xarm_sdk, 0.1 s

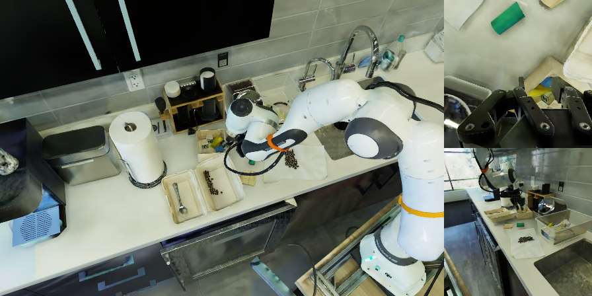R 659 168 116, 25 -11 -96, -7 99 -13, 45. Camera 74 634 1188, 46 -32 -83, -58 -82 0
arm.set_servo_cartesian([658.6, 167.5, 115.9, -172.1, 13.7, -173.8])
arm.set_gripper_position(433)

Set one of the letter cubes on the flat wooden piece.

arm.set_servo_cartesian([680.5, 181.2, 116.8, -170.5, 10.5, -159.1])
arm.set_gripper_position(440)
